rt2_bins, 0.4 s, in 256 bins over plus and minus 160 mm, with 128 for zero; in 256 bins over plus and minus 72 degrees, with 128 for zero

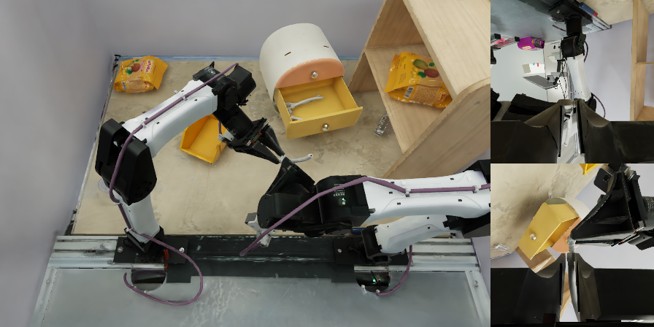R 139 -53 269, 72 29 -63, 27 71 65, 13. L 177 -32 244, -44 -65 -62, 80 -59 5, 18. Camera -168 31 879, 46 1 -89, 1 -100 -1

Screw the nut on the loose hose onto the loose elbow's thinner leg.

0 130 130 127 128 128 128 255 128 128 127 128 128 128 255
